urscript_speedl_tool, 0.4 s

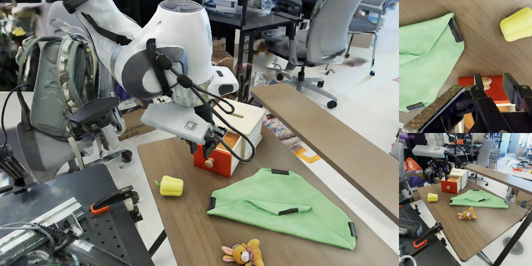R 2 442 537, 9 99 14, -87 0 49, 32. Camera 579, 0 59 81, 100 0 0

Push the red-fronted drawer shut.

speedl(in_tool([0.006, -0.001, 0.131, 0.01, 0.00, -0.01]), a=5)
rq_move(255)
